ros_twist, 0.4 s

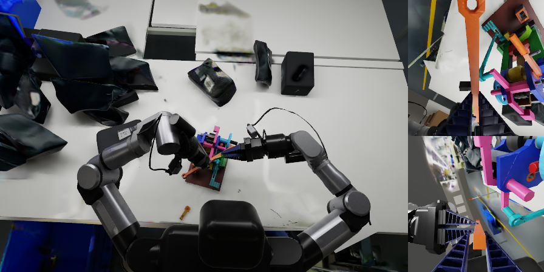R 361 -33 367, -5 97 -23, -20 -24 -95, 24. L 334 24 366, -5 -45 -89, 82 49 -30, 11. Camera 55 48 1298, 38 0 -93, 4 -100 2

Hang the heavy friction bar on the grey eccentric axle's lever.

right_twist: {linear: {x: -0.001, y: 0.019, z: -0.005}, angular: {x: 0.00, y: 0.00, z: -0.01}}
right_gripper: {position: 0.000}
left_twist: {linear: {x: 0.001, y: 0.001, z: 0.001}, angular: {x: 0.00, y: 0.00, z: 0.00}}
left_gripper: {position: 0.000}
